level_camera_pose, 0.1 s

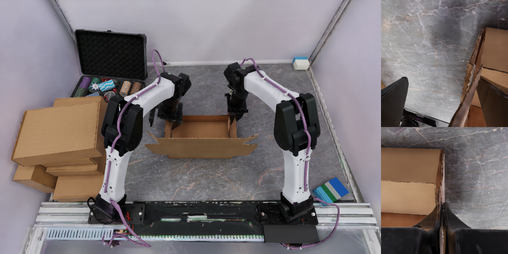R 151 784 467, -7 100 3, 100 7 -2, 2. L -145 797 463, -34 94 8, 94 34 -1, 84. Camera 852, -3 87 49, 100 3 0
R538696367493600503600507498002 L464699366466594508594534499084

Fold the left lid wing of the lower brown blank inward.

R538697366494600502600506497000 L464698370465593510594535499084
